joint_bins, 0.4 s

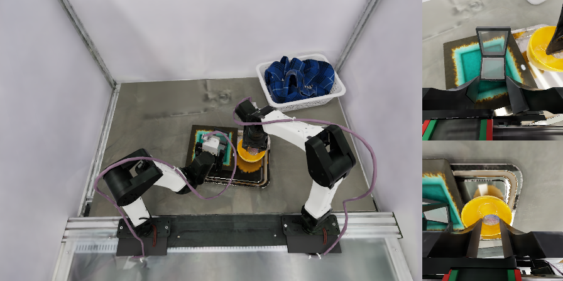R joints 34 103 74 -50 12 41, 296 -125 66, 27 -7 -96, -16 -99 3, 43. L joints -54 98 28 42 -30 -14, 288 41 37, 85 -33 -41, -37 -93 -1, 67. Camera -167 7 938, 50 4 -86, -1 -100 -5

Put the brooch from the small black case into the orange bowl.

128 131 123 135 128 128 94 128 128 128 128 128 128 166
